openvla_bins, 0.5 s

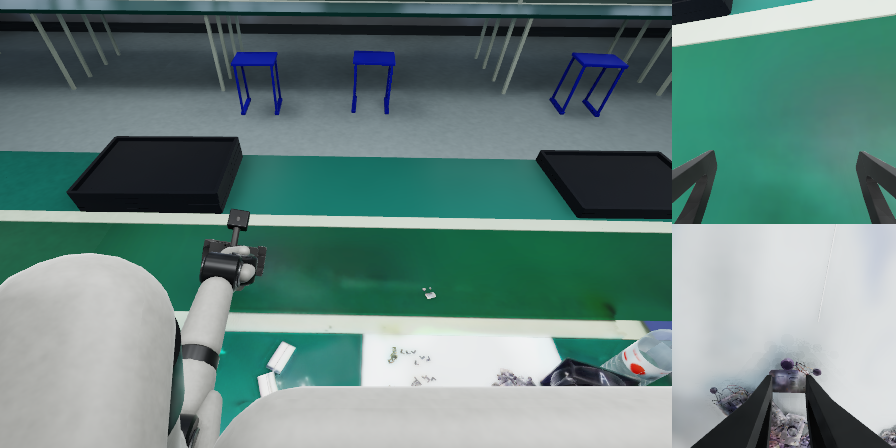R 293 410 600, -16 70 69, -18 -71 68, 21. L -241 74 813, -17 -3 99, 97 16 17, 89. Base. Camera 741, 1 -70 -71

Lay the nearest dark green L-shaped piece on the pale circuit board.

127 136 135 127 128 129 48 128 128 128 128 128 128 253 128 128 128
